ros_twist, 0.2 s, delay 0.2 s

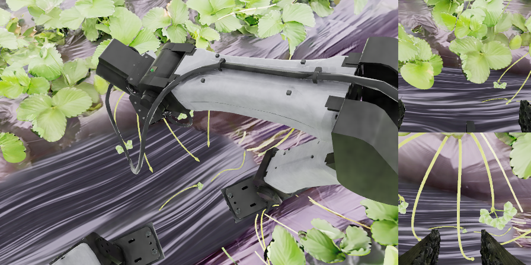R 257 -34 591, 38 2 -93, 9 -100 1, 36. L 278 234 806, 46 0 -89, 1 -100 1, 94. Camera -8 -16 1127, 30 -12 -95, -41 -91 -1

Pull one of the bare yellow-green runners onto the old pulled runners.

right_twist: {linear: {x: 0.026, y: 0.003, z: -0.059}, angular: {x: -0.03, y: 0.00, z: 0.01}}
right_gripper: {position: 0.036}
left_twist: {linear: {x: 0.000, y: 0.000, z: 0.000}, angular: {x: 0.00, y: 0.00, z: 0.00}}
left_gripper: {position: 0.094}
